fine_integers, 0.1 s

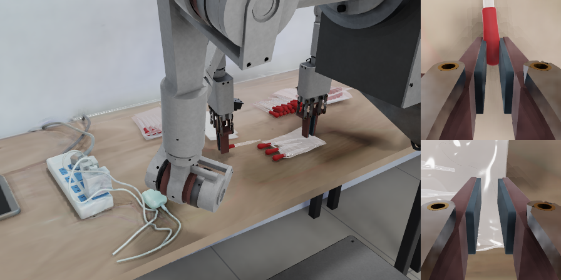R 315 -119 29, -1 1 -100, -2 -100 -1, 12. L 358 125 40, -1 -8 -100, -99 17 0, 8. Camera -372 612 569, 74 -45 -50, -53 -85 -1
31519,-11942,2879,-31302,377,139,1218,35821,12505,3967,19813,-23571,789,849

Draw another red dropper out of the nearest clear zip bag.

31513,-11948,2878,-31311,384,153,1225,36055,12452,3982,19911,-23506,816,447
